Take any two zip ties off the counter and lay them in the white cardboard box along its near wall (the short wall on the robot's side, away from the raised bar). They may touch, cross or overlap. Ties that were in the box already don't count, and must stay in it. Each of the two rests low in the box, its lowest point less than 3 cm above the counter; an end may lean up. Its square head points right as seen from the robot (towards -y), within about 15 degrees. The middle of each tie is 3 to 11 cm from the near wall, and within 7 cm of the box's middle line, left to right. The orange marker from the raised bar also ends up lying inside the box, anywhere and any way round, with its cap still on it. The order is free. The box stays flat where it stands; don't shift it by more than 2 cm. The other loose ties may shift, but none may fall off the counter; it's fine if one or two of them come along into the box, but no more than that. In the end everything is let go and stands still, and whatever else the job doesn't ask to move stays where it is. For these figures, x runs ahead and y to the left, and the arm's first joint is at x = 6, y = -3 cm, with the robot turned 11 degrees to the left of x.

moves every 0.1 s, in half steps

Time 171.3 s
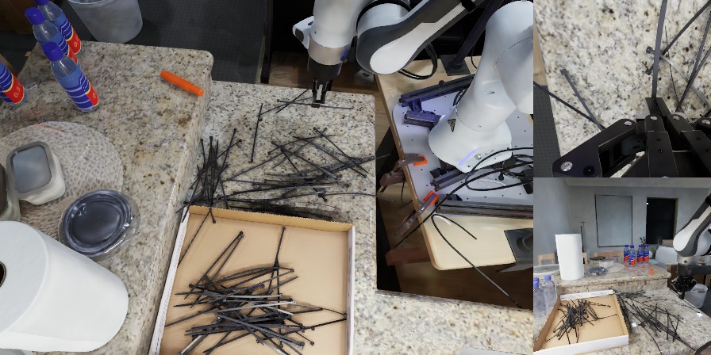C563 R529687396497600498487497401003e628555388

R513496502504498494497
R507494502
R500492500
R497492499
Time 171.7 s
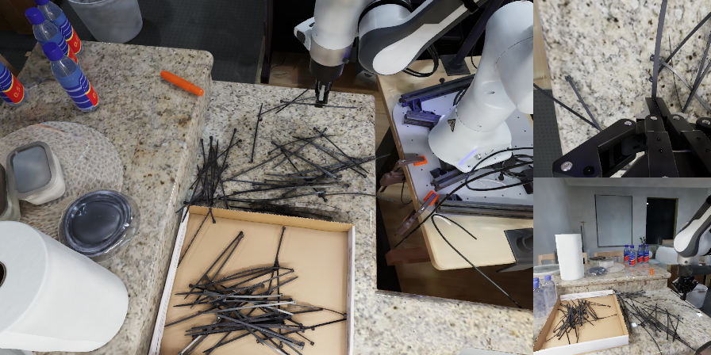C563 R530688396499600499487499401003e628555388

R496492499
R496494499
R496496499
hold
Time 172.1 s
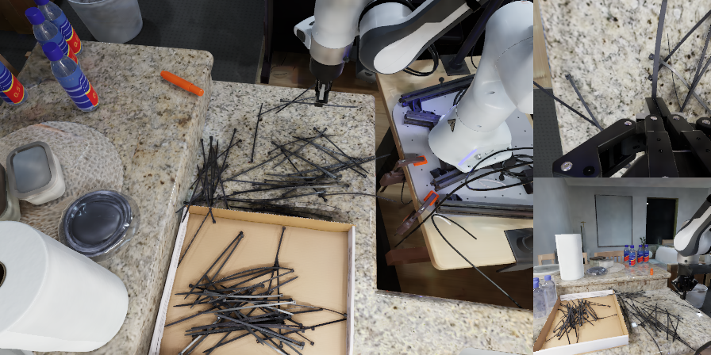C563 R530687396499600499487499401003e629555388

hold
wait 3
R498502475500512500497
R497502450500522500497
R494502424500530500497
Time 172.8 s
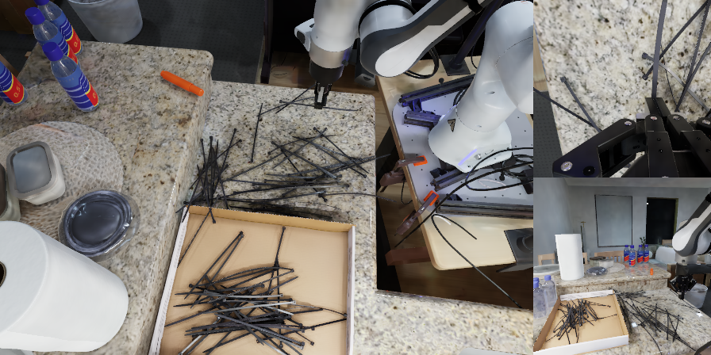C563 R530686394499600500483500401003e629555388

R494504407499536498497
R494504413497534499497
R494504411497538499497
R491504410496540499497
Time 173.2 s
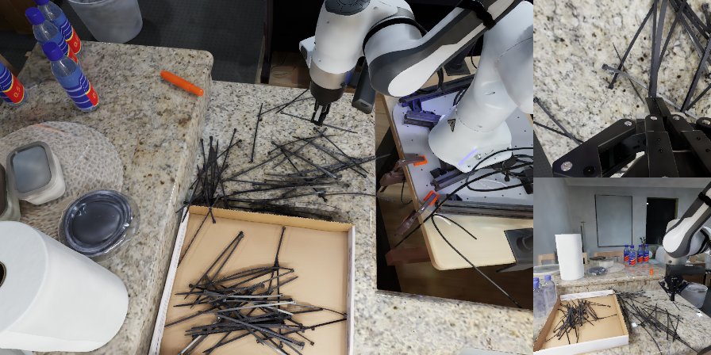C563 R529686379498600502465501406003e629555385

R492506418496538499497
R492508412495538498497
R491510410495540498497
R491510414495538498497
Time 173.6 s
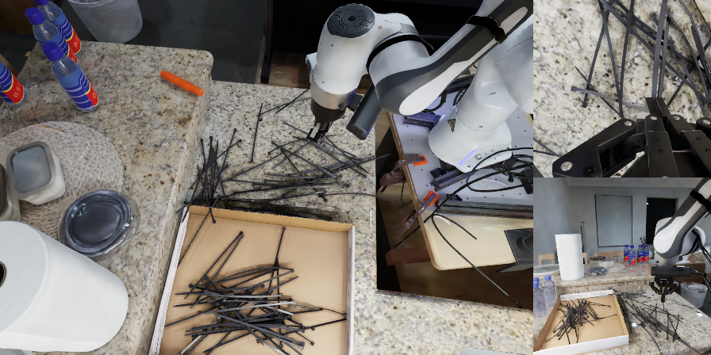C563 R528685367498600502448501415003e628555383

R491510410494538496497
R490510406494540496497
R491510414494538496497
R491512410494538496497
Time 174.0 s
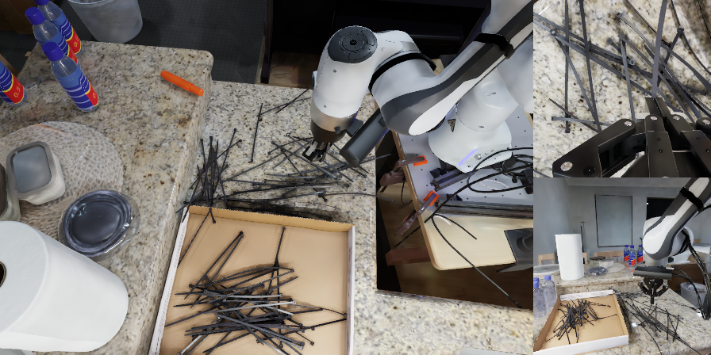C563 R527685354498600502433500426003e624555381

R490512406494540496497
R492512412494538496497
R490512408494540496497
R491512403494540496497
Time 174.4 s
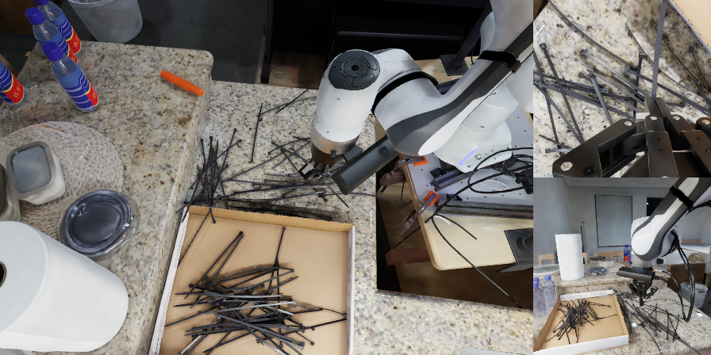C563 R527685343497600502422499438003e621556379

R490512412496538495497
R490512408496538495497
R488512407496540495497
R489512415496536495497
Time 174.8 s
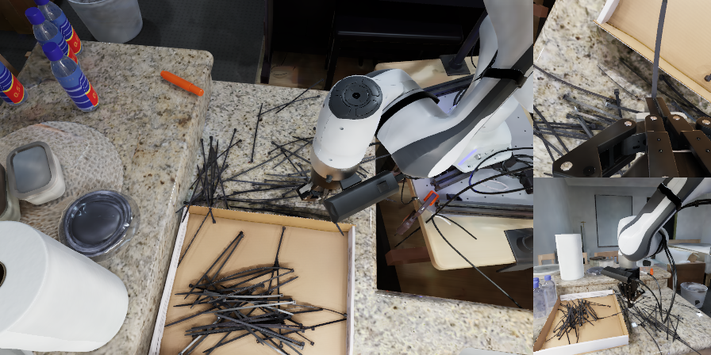C563 R526685328498600501410499457003e616557376

R486514414498536494497
R485514412499538496497
R486514418499536496497
R486516414499536496497
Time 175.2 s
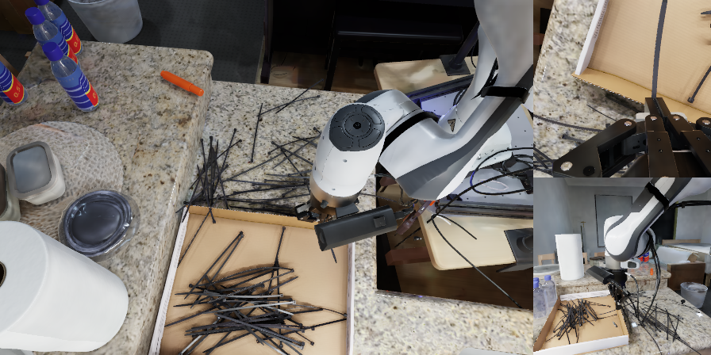C563 R525685315498600501403499474003e610559373

R487516409499538496497
R487514416499536496497
R487520411498538494497
R486526407498540494497
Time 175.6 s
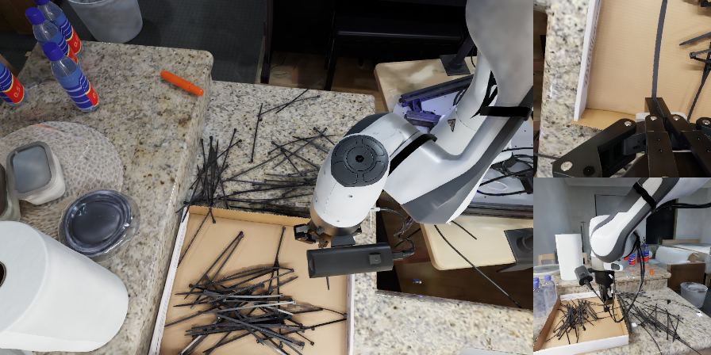C563 R525685304498600501401499490003e605560370

R485528416499536496497
R485550423499528496497
R487568433499522496497
R485580441499518496497
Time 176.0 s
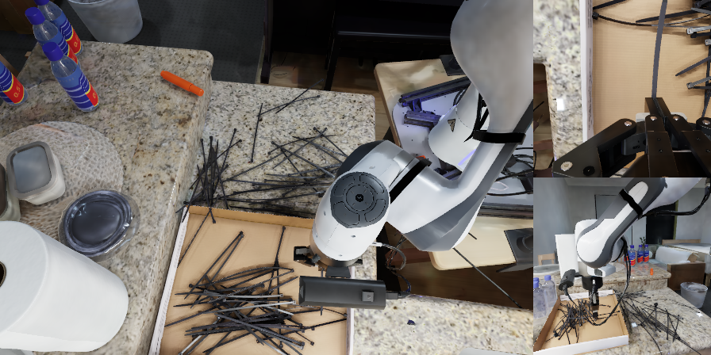C563 R525689292499600501400499507003e597565366

R483584457499512496497
R481580471497508499497
R481572481496504499497
R481560488
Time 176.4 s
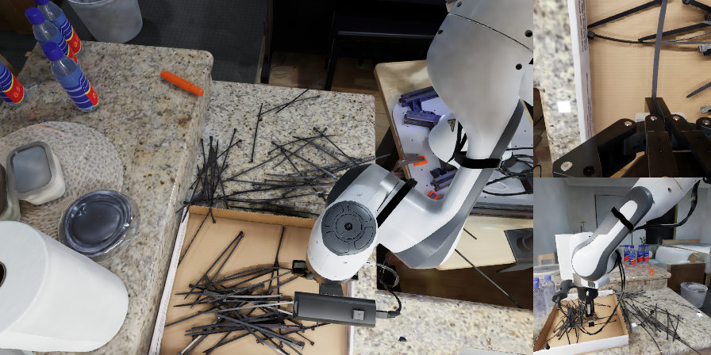C563 R525699288501600502401501511003e591569362

R483550489
R484542491
R486538490
R488536491
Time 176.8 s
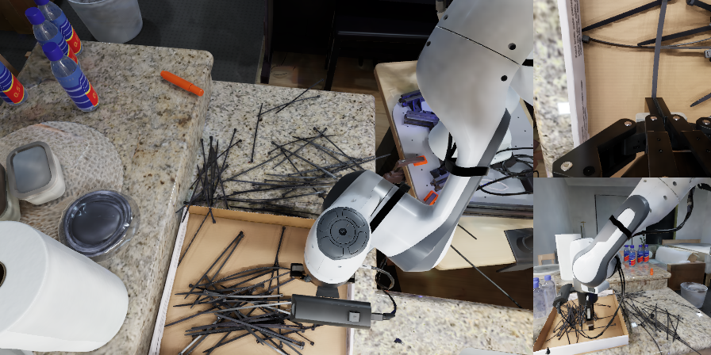C563 R524703288502600502401502511003e588571361

R487536492
R487538492
R487532494e491514482
R487526494e494510483
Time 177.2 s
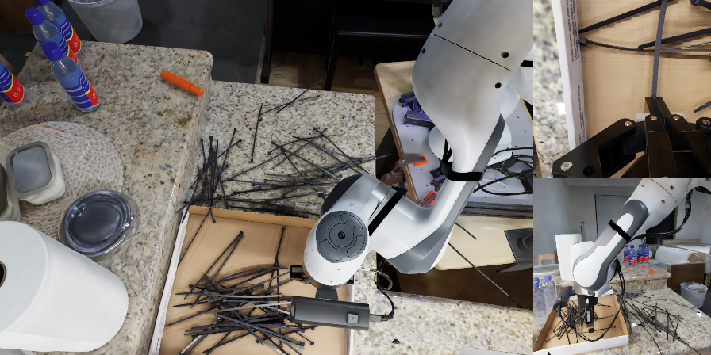C563 R524705288502600502401501511003e587572360

R489520493
R490516491494500502497
R490516491494502500497
R491516493494502500497
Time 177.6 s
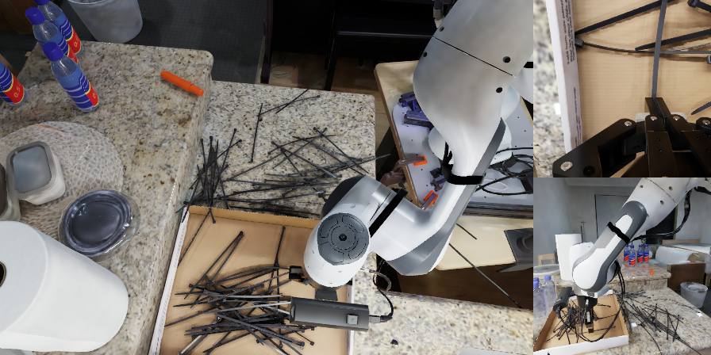C563 R523706287500600502401500511003e587572358

R494516496
R497512497
R501506497
hold
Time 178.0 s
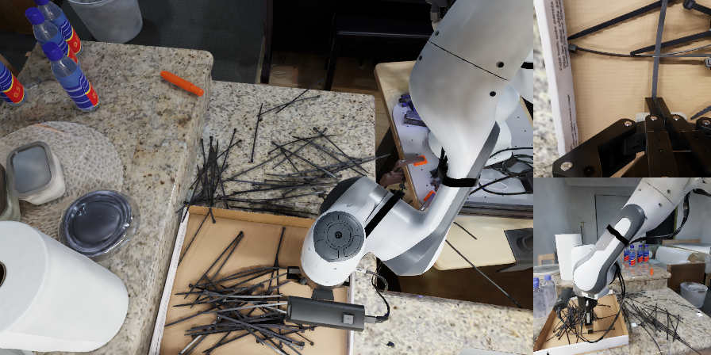C563 R522708287500600500401500512003e587573358

hold
hold
hold
hold
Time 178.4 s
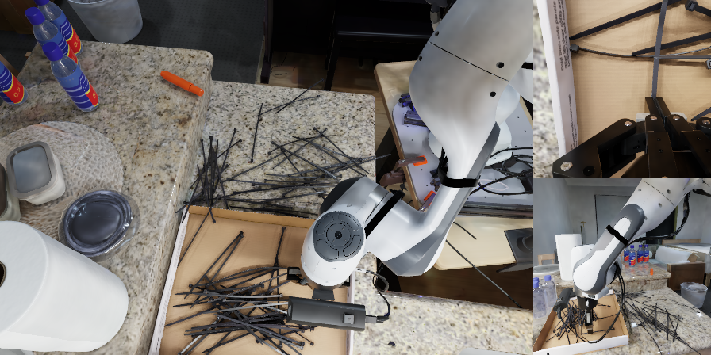C563 R522708287501600500401501511003e587573358

hold
R501500502500500500521
R501500502500500500521
R501500502500500500519
